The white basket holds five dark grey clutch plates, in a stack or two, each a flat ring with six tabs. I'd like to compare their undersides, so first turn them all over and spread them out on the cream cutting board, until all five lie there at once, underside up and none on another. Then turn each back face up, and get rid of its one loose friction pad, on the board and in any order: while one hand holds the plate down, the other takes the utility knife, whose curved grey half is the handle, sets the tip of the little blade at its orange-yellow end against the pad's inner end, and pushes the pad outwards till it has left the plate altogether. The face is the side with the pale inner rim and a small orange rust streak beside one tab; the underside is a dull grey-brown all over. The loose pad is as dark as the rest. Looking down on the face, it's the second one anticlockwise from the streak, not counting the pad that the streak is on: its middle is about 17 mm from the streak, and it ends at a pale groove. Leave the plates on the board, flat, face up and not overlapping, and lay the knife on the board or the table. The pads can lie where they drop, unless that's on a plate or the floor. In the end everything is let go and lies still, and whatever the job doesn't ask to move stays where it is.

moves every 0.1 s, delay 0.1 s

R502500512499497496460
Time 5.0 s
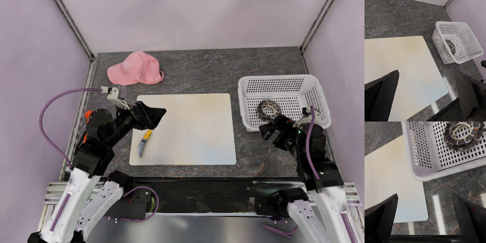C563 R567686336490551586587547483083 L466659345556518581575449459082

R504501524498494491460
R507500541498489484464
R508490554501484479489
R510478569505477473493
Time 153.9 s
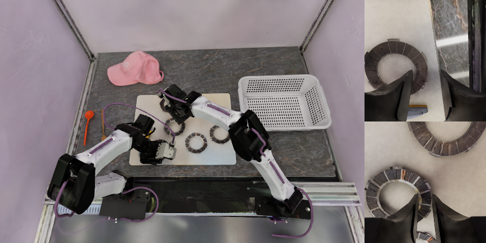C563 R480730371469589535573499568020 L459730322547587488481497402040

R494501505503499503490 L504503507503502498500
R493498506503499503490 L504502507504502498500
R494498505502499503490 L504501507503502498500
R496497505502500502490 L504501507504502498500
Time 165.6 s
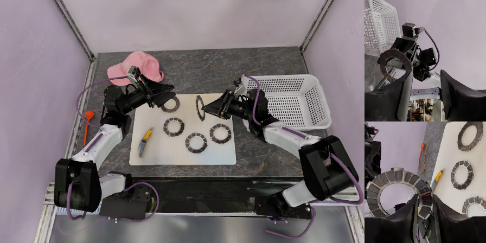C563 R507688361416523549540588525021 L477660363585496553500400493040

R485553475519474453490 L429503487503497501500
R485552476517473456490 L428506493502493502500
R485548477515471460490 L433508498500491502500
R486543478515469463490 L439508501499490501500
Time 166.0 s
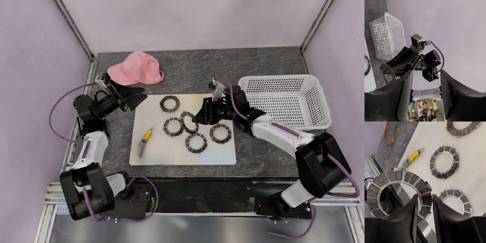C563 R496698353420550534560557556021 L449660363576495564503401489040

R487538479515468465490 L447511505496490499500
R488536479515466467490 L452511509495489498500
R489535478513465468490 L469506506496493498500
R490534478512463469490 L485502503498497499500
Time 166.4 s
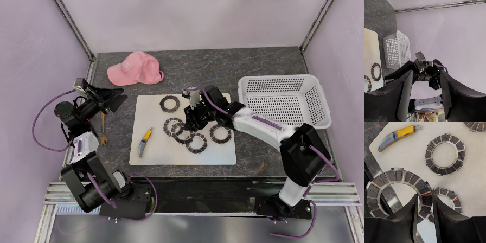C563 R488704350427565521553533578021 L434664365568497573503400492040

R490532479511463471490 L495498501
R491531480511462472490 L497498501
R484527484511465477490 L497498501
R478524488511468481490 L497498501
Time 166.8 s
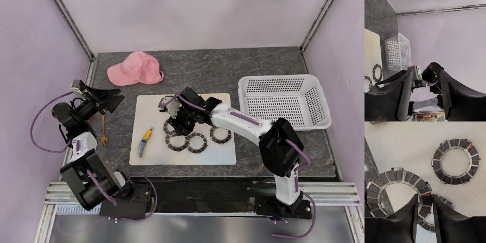C563 R478711346439579508528512595021 L432664365567497574503400493040

R477525491510473486490 L497498501
R479527492508478489490 L497497502
R485529493505484492490 L498497501
R486528496504489494490 L499498501
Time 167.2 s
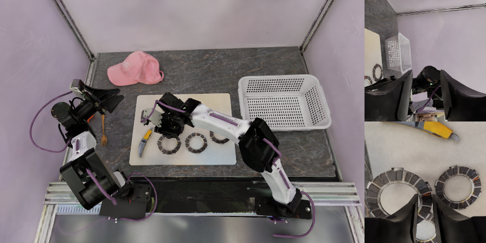C563 R467716345445583503505500600021 L432664365567497574503400493040

R498529493501493494490
R507529490499495493490
R509521491498496494490
R509518492499497494490
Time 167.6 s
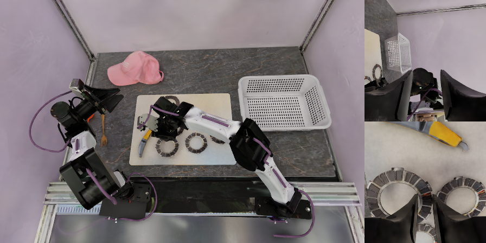C563 R464722344447585501499499600021 L432664365567497574503400493040

R509518491498497494490
R509517492498497495490
R508516491498497495490
R508516491498497495490
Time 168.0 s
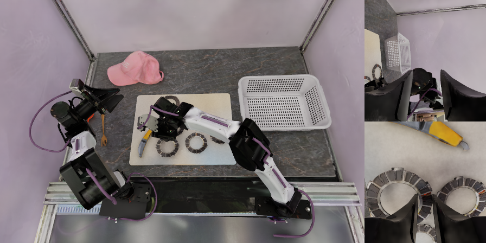C563 R465723344448585501499498600021 L432664365567497574503400493040

R508515491498498495490
R507513492498498496490
R506508495499499497490
R503502498
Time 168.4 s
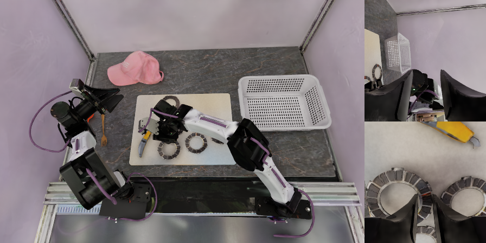C563 R466727342451587498497500600021 L432664365567497574503400493040

R502499500
R501498500
R501498500
R501498500
R500498500
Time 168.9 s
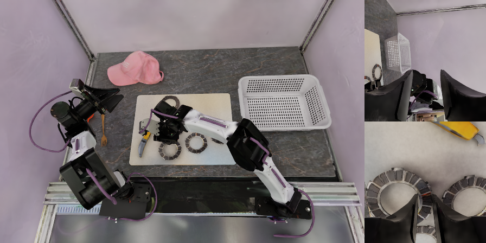C563 R467727342452587498497500600021 L432664365567497574503400493040

R500498500
R500498500
R500498500
R500498500
R500498500
R500501501
R499503503
R499506503
R499508504
R499509504
R498510504
R497509505
R496508506
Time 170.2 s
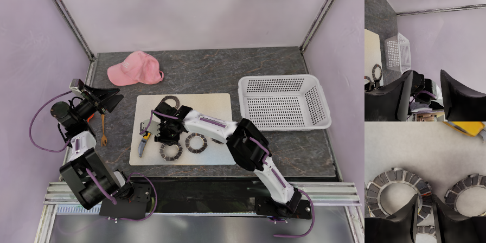C563 R468729341453588498497501600021 L432664365567497574503400493040

R496508506
R496507506
R496507505
R497507505
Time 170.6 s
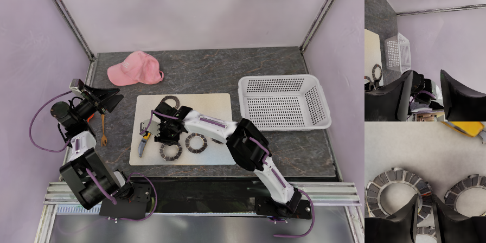C563 R467729341452588498497501600021 L432664365567497574503400493040

R497507505
R498507505
R498504503
R499501502
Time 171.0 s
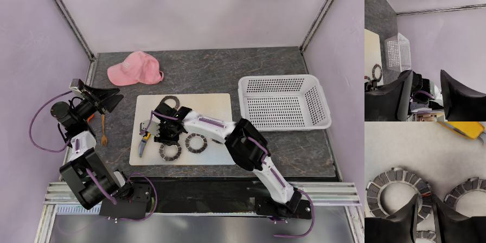C563 R467731342452588498497500600021 L432664365567497574503400493040

hold
hold
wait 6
R500499499500500500516
R500499499500500501516
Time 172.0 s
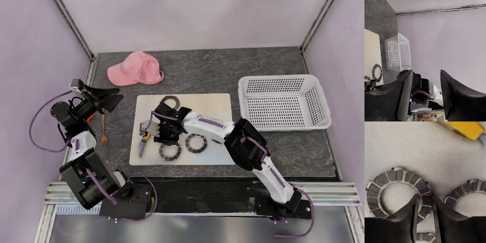C563 R466731342452587498496500600021 L432664365567497574503400493040

R500499499500500500515
hold
hold
hold
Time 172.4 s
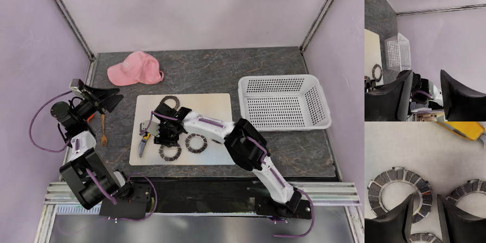C563 R466731342452587498496500600035 L432664365567497574503400493040

hold
R500490500
R500483500
R501470499500500501500
R500456499499500503500
R496436499499500508500
R493418497498500513500
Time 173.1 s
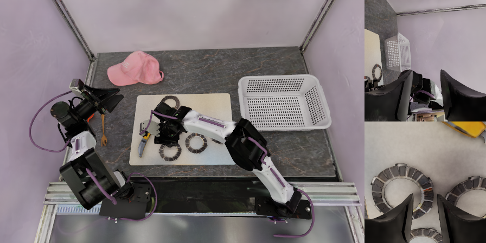C563 R467727341452588497496501600035 L432664365567497574503400493040

R489403499497503521500 L507508505497498499500
R488396501495506527500 L513515510494495499500
R491398504491513532500 L520529520488489500500
R492402507488518535500 L524540527483484502500
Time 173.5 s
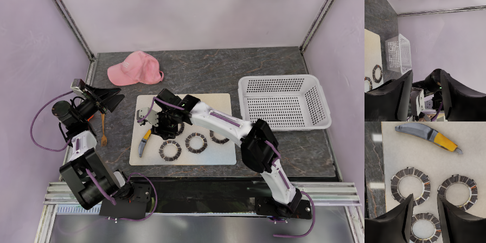C563 R465701342435576498500503600035 L434666368566499575503400496040

R504418508484523534500 L524559532475477509500
R515434507481525532500 L521577536467472515500
R527452505477526528500 L517588530462472526500
R534460505475526528500 L512590523460475535500
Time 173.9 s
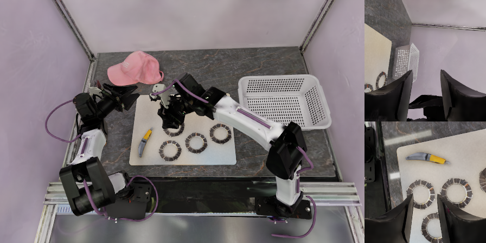C563 R470684345419558505518517597035 L445678376555518581509402516040

R538462505474524528500 L504582515462482544500
R541461504474523529500 L500577507462489550500
R542458503475521531500 L501565502467497550500
R544459501475519531500 L504553500471503549500
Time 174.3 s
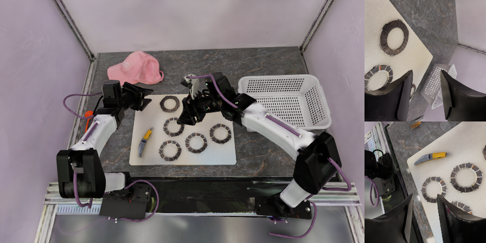C563 R486678346411543516537547580035 L453698383531561573538422549040

R547459500475517532500 L505542499475508547500
R550460500476515532500 L504535500478511547500
R553462498476513532500 L505528504481513545500
R555463497477511531500 L506524506484514544500
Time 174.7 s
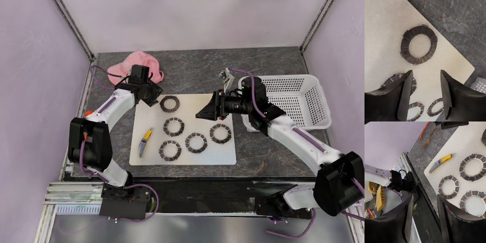C563 R504672348407524528537575555035 L461708388508583555570456557040

R557464496478509530500 L513521513489514538500
R559466496479507529500 L519520518493513533500
R560472499481508526500 L520523518496511526500
R561478501482508523500 L520525517497509520500
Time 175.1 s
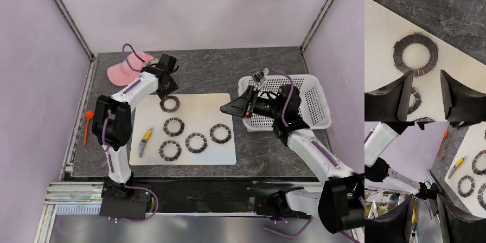C563 R525665349409507540520593531035 L471714397490587548587485546040

R556483503485508519500 L514527511498506515500
R551486504486508517500 L511526508499504510500
R542494506490508512500 L499525498498502509500
R538501510492509508500 L493524492497501508500
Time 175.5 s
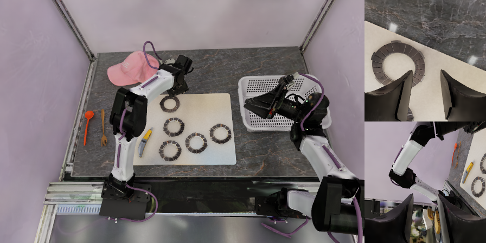C563 R547662352416497553504599513035 L479724401484587546592496539040

R523504509494506505500 L492515492498500507500
R512505506495503503500 L492512492498500506500
R503504503497501502500 L492511491498500506500
R501503502 L492511491498500506500
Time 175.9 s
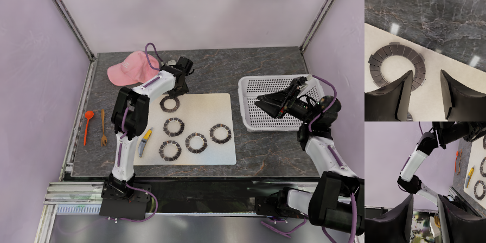C563 R553662354419496558502600509035 L479725401484587547592497538040

R501503502 L493511491498500506500
R501503502 L493510491498499506500
R501503502 L493509493498499505500
R500502502 L495506495499499504500
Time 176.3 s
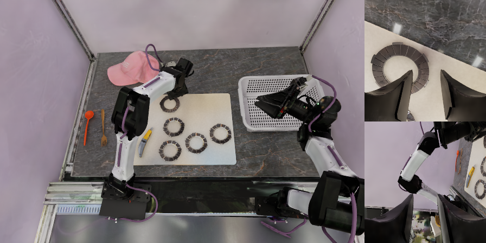C563 R553662354419496558501600508035 L477727401481587546592500539040

R500501502 L497503496
L499501497
hold
hold
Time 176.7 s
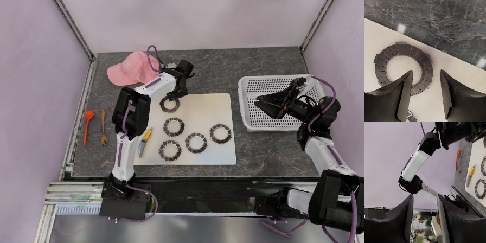C563 R553663354419496558501600508035 L476728400478586546592502539040

hold
hold
L501502498
L502504498
L502506498
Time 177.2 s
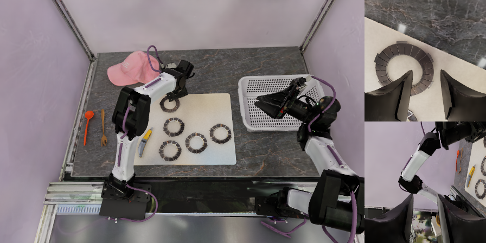C563 R553663354419496558501600508035 L476728399478586545592503539040

L502509498
L502509500
L503508502
L504505504
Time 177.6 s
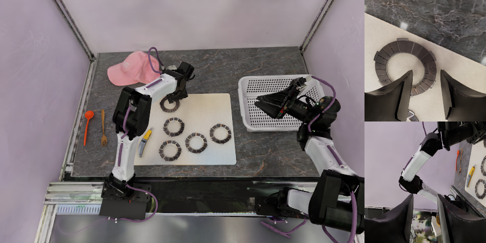C563 R553663354419496558501600508035 L476730398477587543592505539040

L504503505502499498500
L504501505502499498500
L504501505502499498500
L504501505502499498500
L504501505502499498500
L503501504
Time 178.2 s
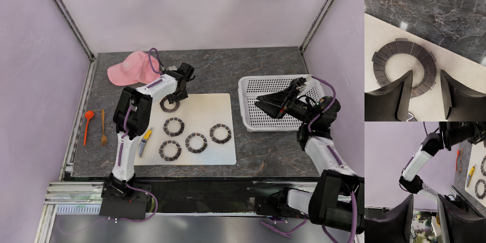C563 R553663354419496558501600508035 L476731398477587543592505539040

L503501503
L502501502
hold
hold
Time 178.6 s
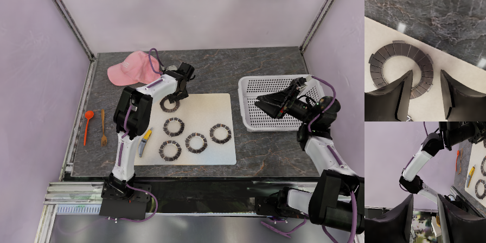C563 R553663354419496558501600508035 L477731399478587545592503540040

hold
hold
L500500499499501500460
L500500499499501500460
